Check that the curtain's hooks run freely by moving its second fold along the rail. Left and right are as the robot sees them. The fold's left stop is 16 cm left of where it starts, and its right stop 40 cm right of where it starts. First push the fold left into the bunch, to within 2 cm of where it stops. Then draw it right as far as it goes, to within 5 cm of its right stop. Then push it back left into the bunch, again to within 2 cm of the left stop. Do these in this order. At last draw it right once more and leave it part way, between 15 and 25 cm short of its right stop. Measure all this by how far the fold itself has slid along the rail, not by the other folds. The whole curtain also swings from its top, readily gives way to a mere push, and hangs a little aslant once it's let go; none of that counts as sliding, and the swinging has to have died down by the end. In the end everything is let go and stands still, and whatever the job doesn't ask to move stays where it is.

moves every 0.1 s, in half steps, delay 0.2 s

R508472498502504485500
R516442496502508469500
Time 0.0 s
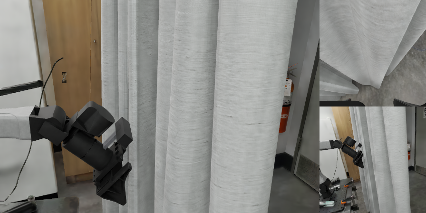C521 R478619402569571512518499402075

R518422492503512458500
R515424490503516458500
R513440489502516464500
R513456489502516469500
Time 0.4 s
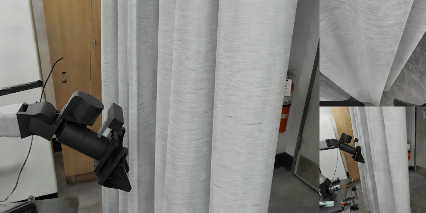C521 R482603402586550511514498401075

R514466487502518471500
R513470489502518471500
R514472487502518471500
R514472487502518471500
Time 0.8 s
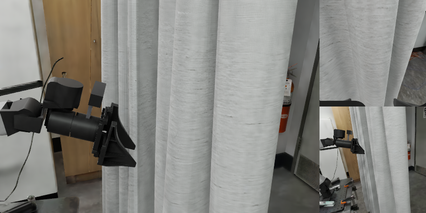C521 R486587401597524506507498400075

R517472487502518471500
R519474488501518473500
R521476487500518472500
R521478487499518474500
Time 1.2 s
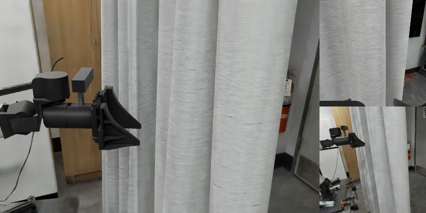C521 R489572400600497499499502400075

R525482489498518476500
R531488490498518476500
R539494492497518477500
R544500495495518481500
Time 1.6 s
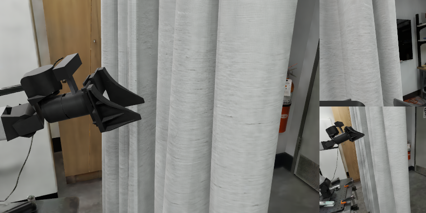C521 R490555398594467491493508401075

R546498496495518481500
R545492498496518479500
R537510500495514493500
R529526502494508506500
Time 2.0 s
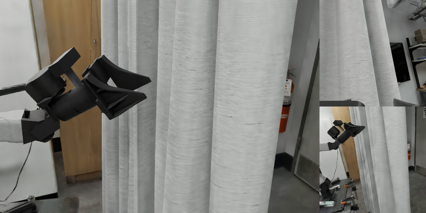C521 R494544396583446483488513402075

R517522503496506507500
R512516502497504505500
R514516503499502506500
R513518505499502506500
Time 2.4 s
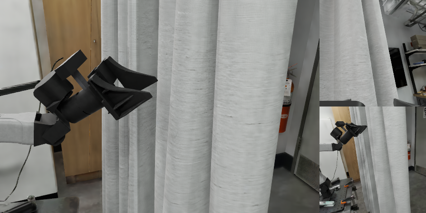C521 R496545396582446481485511402075

R513516505
R510514503
R506508501
R502504501
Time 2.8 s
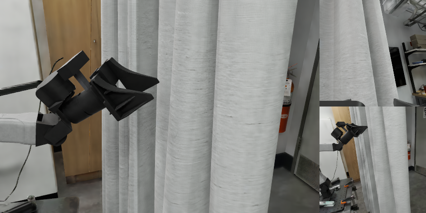C521 R497547396583447480484511402075

hold
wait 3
R532480493
R565458484
R586440478
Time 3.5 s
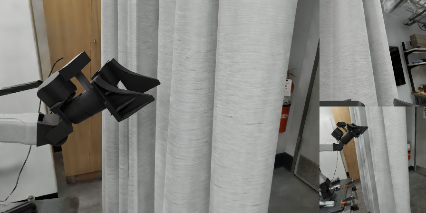C521 R498547397583448480483510402075

R588434474
R586430478501494494500
R585428480501492494500
R555450488501492494460
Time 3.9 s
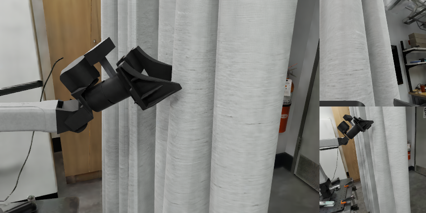C521 R514538393584450478480509402075

R525474496501492494460
R506490501500492496460
R502492501499494497462
R501496494501498498483
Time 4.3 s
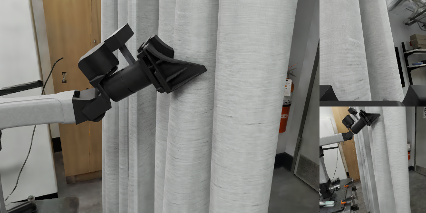C521 R521532392583448481483509402017

R501498494503498499488
R501498494503498499488
R501498494503498499489
R500498496
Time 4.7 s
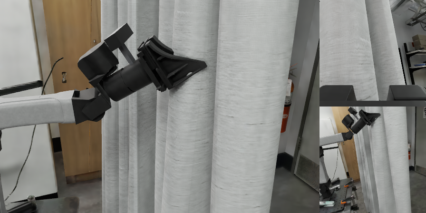C521 R521532392583448481483509402012

hold
hold
hold
hold
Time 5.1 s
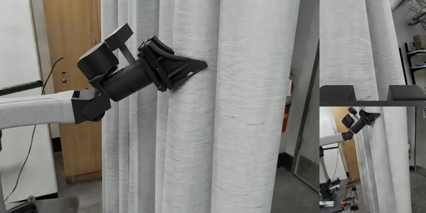C521 R522532391584448482484509402012

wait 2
R489496507
R478494518503498499490
R465494529504496500490
R453496538506494501490
R438502552509492505490
R427504560508490507490
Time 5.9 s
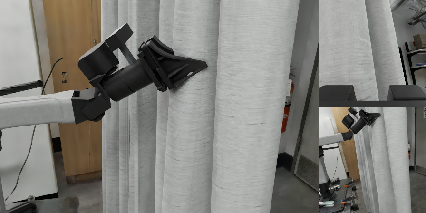C521 R521532393584449482485509402012

R416504563510488506490
R410504564510486506490
R427496543508490502490
R430492550508488498490
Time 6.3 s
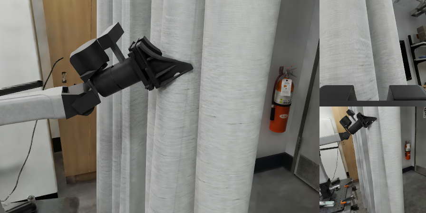C521 R513536403589456485489512401011

R432490558509488496490
R433490556509488496490
R431488569510486494490
R429486577509482492490
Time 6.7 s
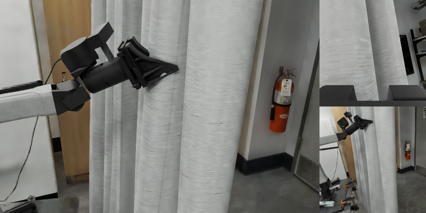C521 R508539410591460485491515402011

R433484565508484491490
R428482569508482491490
R424478572508482491490
R429476561506484490490
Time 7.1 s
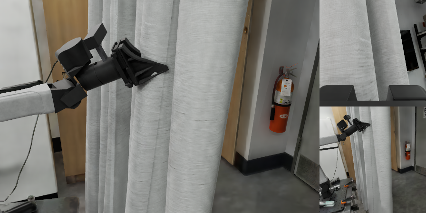C521 R503541421592462488495519402011

R427474567507480488490
R423474574507478488490
R429472563505478487490
R428472574507476488490
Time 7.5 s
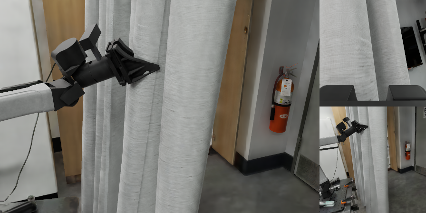C521 R498543430593464489497522402011

R425472584508474486490
R431470573506474485490
R432470588506470485490
R433470597507466483490
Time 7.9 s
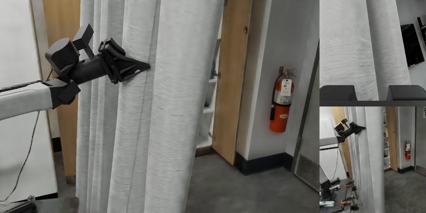C521 R491544438593465489498525403011

R439468590507468483490
R438462600505462482490
R436456608505460482490
R443454592504464481490
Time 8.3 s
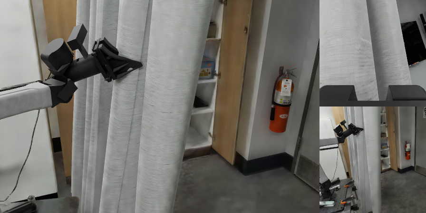C521 R486545447593465493503528404010

R440450601505462480490
R435444610505460480490
R430440619505458480490
R423436627504452477490
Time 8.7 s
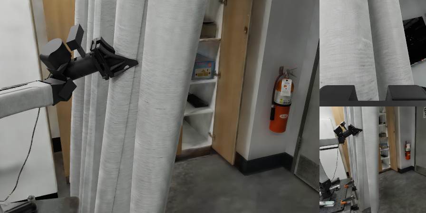C521 R484546455594466496507531405010

R419430629503450474491
R426428605504454472491
R427424603505456471491
R424418604505456471491
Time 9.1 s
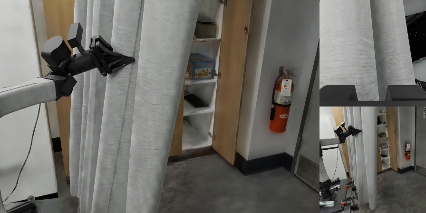C521 R480547467595468501512532406010

R421412609503456470491
R423414594503456470491
R427416576502458469491
R425416575502458469491
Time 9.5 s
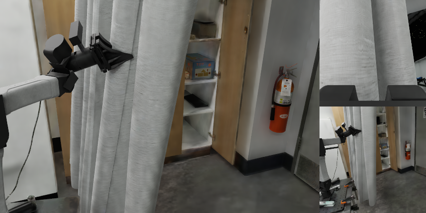C521 R478546475594467503515534407009

R425414584502458469491
R422412589502458469491
R421416582502458469491
R422418575501458470491
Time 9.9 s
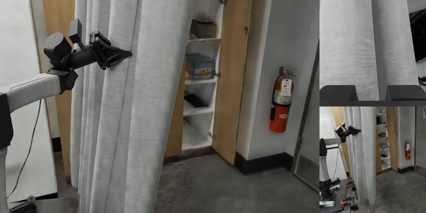C521 R477544479594467504516535408009

R426422573501458470491
R426422573501458470491
R425426575501460470491
R424426576501458470491
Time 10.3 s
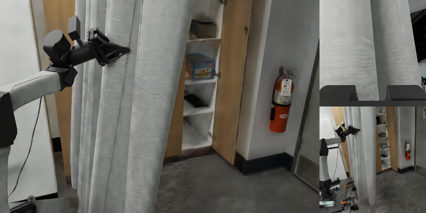C521 R476543482594466505518535408009

R424428576501458470491
R426430573501460470491
R428434569501460470491
R430436566500460472491
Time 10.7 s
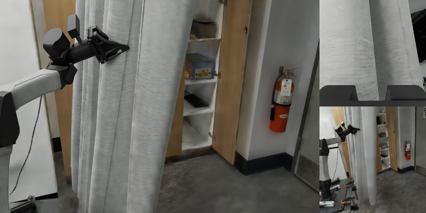C521 R475541484594466506519536408009

R429438563500460472491
R430438562500460472491
R430438562500460472491
R430438562500460472491
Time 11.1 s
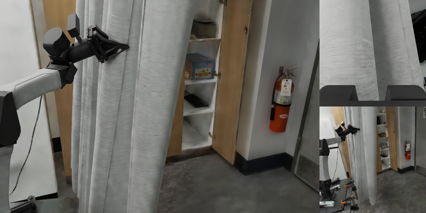C521 R475541485594466506519536408009

R434440559500462472491
R441442554500464472491
R452446548499468474491
R465452537498472476491
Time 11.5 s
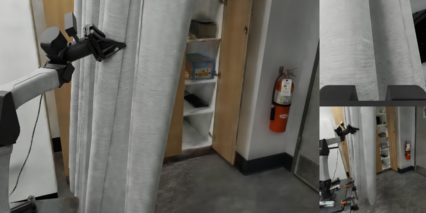C521 R471539488593464511524536410009

R475456527497478477491
R485462519498482480491
R488466514498486483491
R490472510499488486491
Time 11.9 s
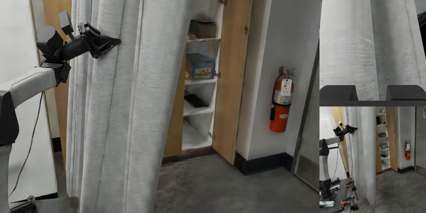C521 R468537492590460517532534412009

R493476505500492488491
R496482502500494491491
R498486499500496496491
R495486501501494494491
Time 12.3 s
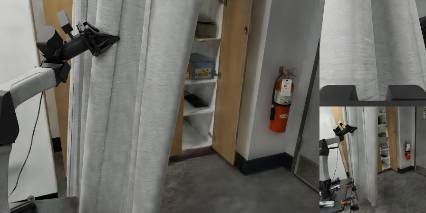C521 R467536493588457520536532412009

R495484501501494494491
R495486501500494496491
R495486501500494496491
R495486501501496494491
R495486501503496495491
R495486501502496497491
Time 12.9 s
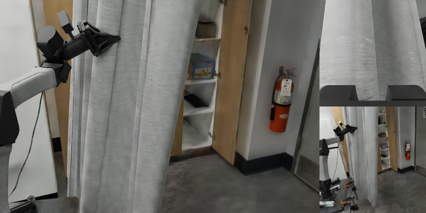C521 R467536493588457521536531412009

R495486501502496497491
R495486501502496497491
R502492471500498496491
R511498444498502496491
R518502420494504494491
R524504398495510497491
R527506389496514500491
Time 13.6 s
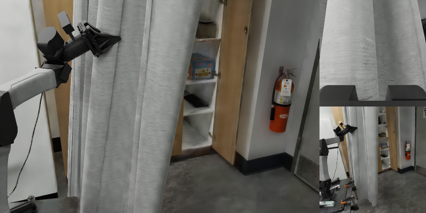C521 R468536490586456523539529412009

R528506387496516500491
R515504417497512501491
R515500421498510499491
R513496420498508496491
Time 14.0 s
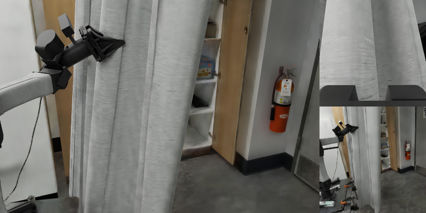C521 R474536474588456517531526409009

R514494411496508495491
R510494425498508496491
R514492416500512496491
R516490408500514496491
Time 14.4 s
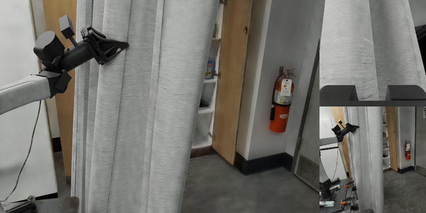C521 R477536465588455516529523407009

R517488394500514496491
R510490409502512497491
R512488403505516496491
R513488397505516496491
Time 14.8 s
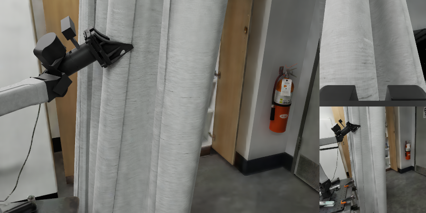C521 R481536455587454514526519405009

R515488389505516496491
R509488404506516497491
R510488398508520498491
R511490391509520496491
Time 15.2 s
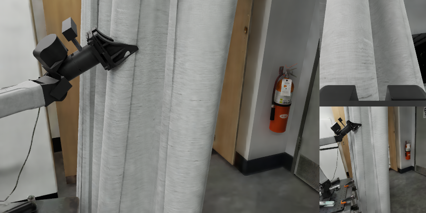C521 R485534445587452513523515404009

R513490381509520496491
R506492393513520498491
R505488386514526496491
R507486379515528495491
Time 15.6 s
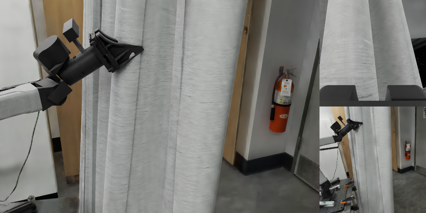C521 R489533435585449513521511403009

R507484375516528493491
R502486384519528495491
R498486386521530496491
R495488391521528496491
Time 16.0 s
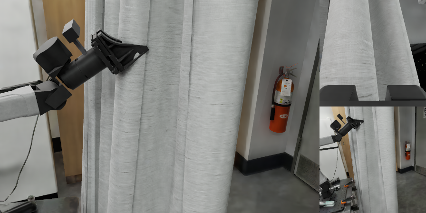C521 R492531426583446512518507402009

R495490396521528496491
R494490398523528497491
R492492401523528497491
R490492404524530498491
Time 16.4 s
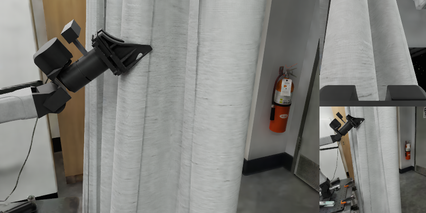C521 R494529420582444511517505402009

R489492406524530498491
R489492406524530498491
R490492404524532498491
R489492402527532497491
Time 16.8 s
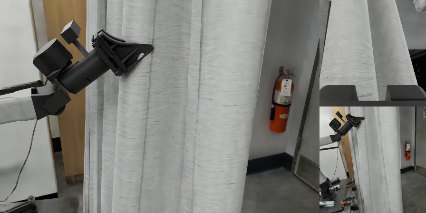C521 R495529417581443512517504402009

R489494406526534499491
R489496411526532499491
R486496416528532500491
R487498419528532500491
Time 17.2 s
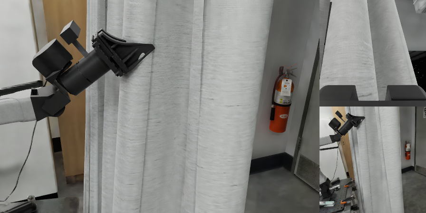C521 R495528415580442512517504401009

R487498419528532500491
R487498419528532500491
R488498420526532503491
R493500424525532505491
